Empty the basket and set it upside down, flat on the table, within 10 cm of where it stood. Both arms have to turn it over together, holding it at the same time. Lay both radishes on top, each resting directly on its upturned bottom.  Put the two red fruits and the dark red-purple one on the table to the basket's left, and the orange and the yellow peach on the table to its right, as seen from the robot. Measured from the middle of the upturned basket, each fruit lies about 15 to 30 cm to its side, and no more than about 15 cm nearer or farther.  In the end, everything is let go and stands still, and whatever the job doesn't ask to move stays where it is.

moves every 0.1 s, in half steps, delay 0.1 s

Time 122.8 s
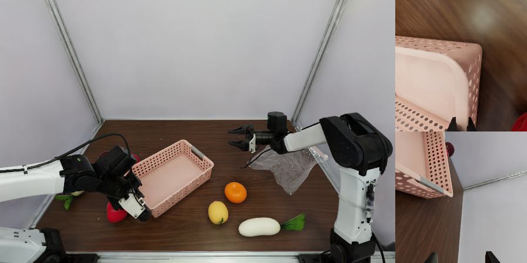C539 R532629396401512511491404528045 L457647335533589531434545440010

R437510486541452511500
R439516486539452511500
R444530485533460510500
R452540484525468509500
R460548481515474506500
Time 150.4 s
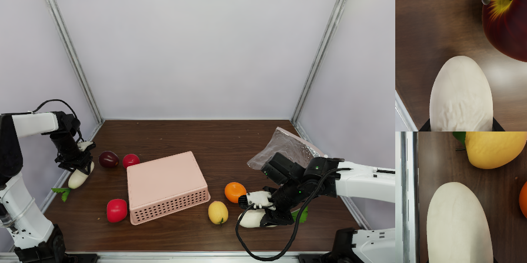C539 R551642321459591503500497600041 L388648366500600500599500488051

R487398510497522494500 L538380471503486492500
R469434524495522493500 L557410465499486492500
R453468534493520491500 L571438463497488492500
R442486545495520495500 L579456466499486492500
R429486551500518500500 L578464472503484492500
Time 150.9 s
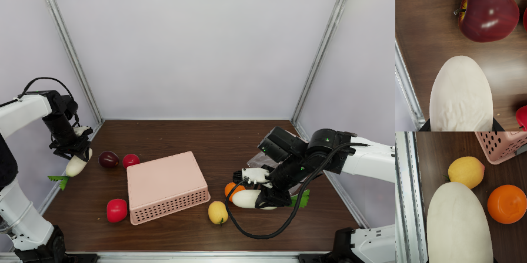C539 R544628326462592505511499599041 L397632363502600501600498494051

R422484556503518504500 L582468476507482493500
R433484548505514507500 L559476479505484493500
R429484553507514511500 L559484478505484493500
R424482555509514511500 L562492476503482494500
R409480563508516513500 L576494474503484494500
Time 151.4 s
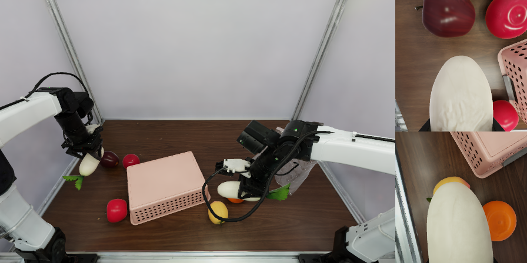C539 R534628333464593508519499598041 L411628361505600504600495500051

R423484552509512511500 L562494476503488494500
R425486553507514511500 L559496479505484495500
R424484555507514511500 L559498481505482495500
R409480565508516513500 L571498479507482495500
R427484553507512511500 L559498483507486495500
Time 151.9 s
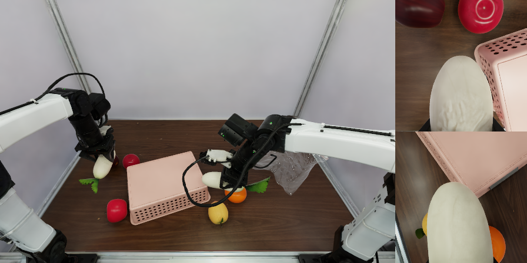C539 R520628342462592512527499596041 L425628358506600504600494504051

R427488551507512511500 L556496487507484495500
R425484553507514511500 L556496489507482495500
R411482561506516513500 L570496487509482495500
R427486551507512511500 L558496491509486495500
R431490549505512509500 L555498497509484495500
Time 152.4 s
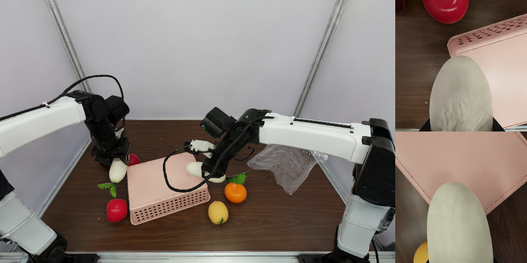C539 R507628350460590516534499594041 L440628354508600505599491508051

R429488551507514509500 L552500501509482495500
R414484559507516511500 L566502501509482495500
R435494546505512509500 L556502501508486497500
R444510541501512506500 L552510507508484497500
R451516538501514506500 L543512514511484495500
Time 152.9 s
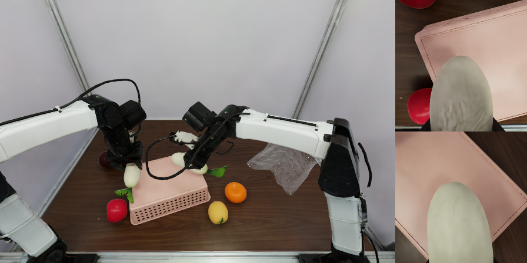C539 R496628358457588520540498592041 L450629351509599506599490513051

R444514543503514508500 L545516514513484496500
R448516540505514509500 L543518512510488497500
R464518530505510507500 L525526511508490499500
R473514523507506507500 L509532511506492501500
R478508517507504509500 L496532512506494501500
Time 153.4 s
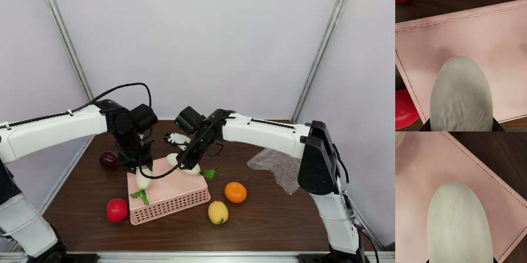C539 R490634362458588522546500589041 L458632351511599510597487519051

R480510514507502509500 L493532509504496501500
R485520510505502505500 L495530507
R489520511505502505500 L495526507
R487516510505502505500 L493526507
R487516510505502505500 L493526507
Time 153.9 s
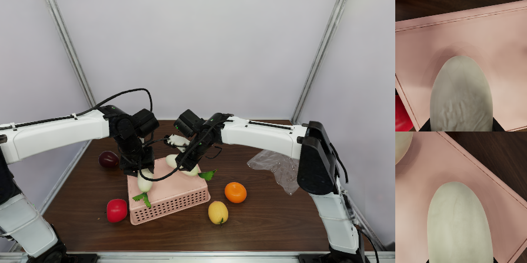C539 R489637363457588523546500589041 L458636351511599510597487520051

R489508511505500505500 L493520507
R489504511505500505500 L493516505
R489502509505500505500 L493512507
R489500509505500505500 L491512505
R491502509 L491512505
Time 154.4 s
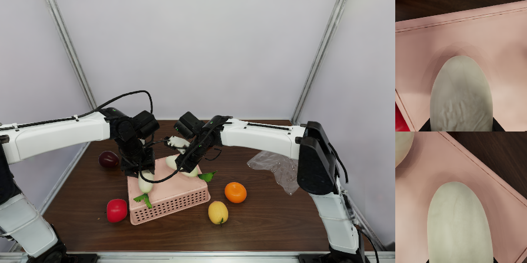C539 R488638363457587523547500588041 L458637352512599511597486520051

R491500507 L492512503
R493500505 L492508503
R497500504 L494504503
L496498503
L497498504
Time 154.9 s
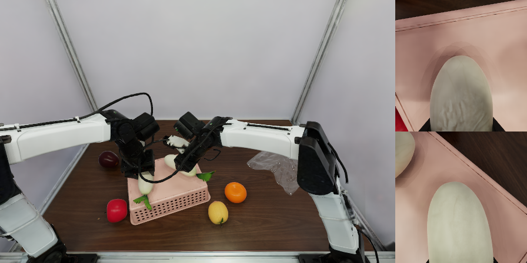C539 R487638364455586525547499588041 L458639351511599511597487520051

L497498504
L497498504
L497498504
L497498504
L497498504
L497498504
L497498504
L497498504
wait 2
R500500498498500498526 L498498500502500502526
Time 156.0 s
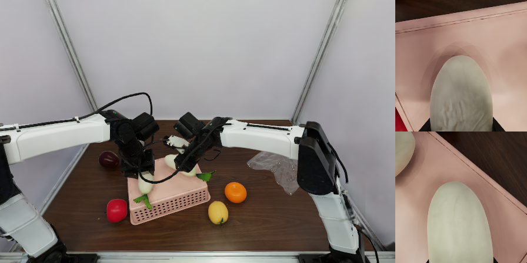C539 R487638364455586525547499588041 L457638352511599511597487520051

R500500498498500498526 L498498500502500502526
R500500498498500498518 L501498496500500500518
L505500491
L505500491
R496496501 L505498491
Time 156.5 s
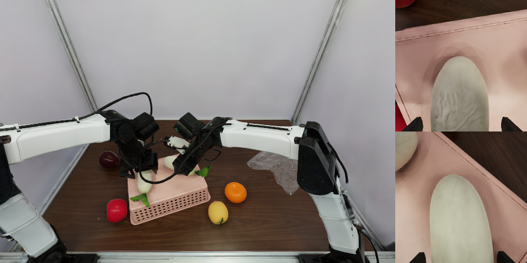C539 R488638364456587524547499588066 L456639353509599514597488520076

R498472500 L503474490
R502448498 L501450490
R517412494 L488412486
R530388488 L479378487
R557404483 L457390476
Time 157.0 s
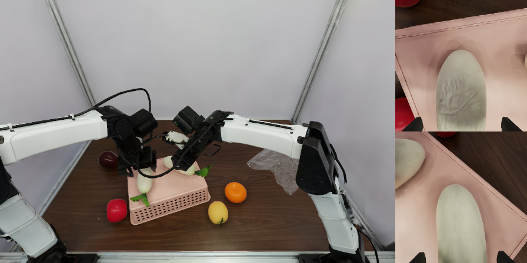C539 R487630364455586525547499588066 L456630352510598514597487521076

R573422481 L438422466
R583440481 L433460459490504503500
R577450484 L444476464489506505500
R559460496 L463490473489506505500
R548472500 L471496476492508503500
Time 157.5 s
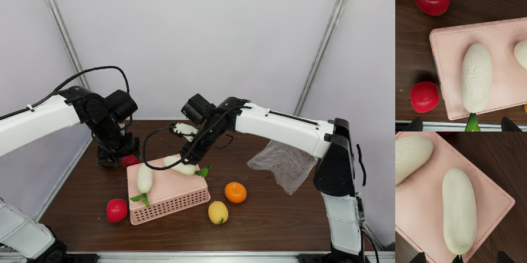C539 R497620361457587525547498588066 L446618349511598516596485523076

R542480499 L475498479492506503500
R541484495 L474500481494506501500
R539478497 L476500481494506501500
R537472497501500506500 L480504481492506501500
R533470498503500508500 L482502484492506501500
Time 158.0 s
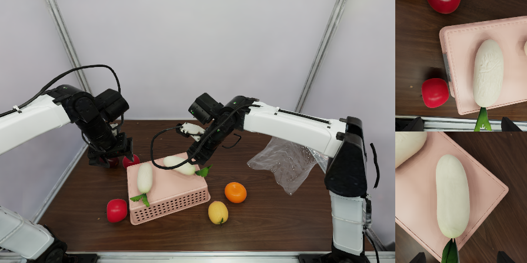C539 R502620360459588524547498588066 L441617347511598516596486522076

R533472498503500508500 L482504484492506501500
R526474499501498508500 L484504484494506501500
R518474504503498508500 L490504487494504501500
R511474506503498510500 L495504489494504501500
R510478503503500508500 L499506492494504501500
